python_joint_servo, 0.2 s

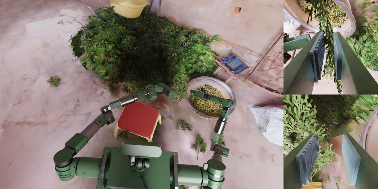R joints 138 -63 -82 -82 60 91 1, 642 -390 325, 64 55 -53, 26 -81 -52, 30. L joints -153 -109 157 -58 -47 44 151, 629 -244 338, 35 -76 -55, 73 59 -35, 12. Camera -128 -4 1405, 55 2 -84, 7 -100 2
right.servo_j([2.404, -1.097, -1.426, -1.424, 1.053, 1.587, 0.012])
right.gripper.move(0.030)
left.servo_j([-2.663, -1.909, 2.732, -1.014, -0.819, 0.770, 2.639])
left.gripper.move(0.012)

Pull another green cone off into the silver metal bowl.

right.servo_j([2.419, -1.141, -1.432, -1.463, 1.055, 1.605, 0.087])
left.gripper.move(0.000)
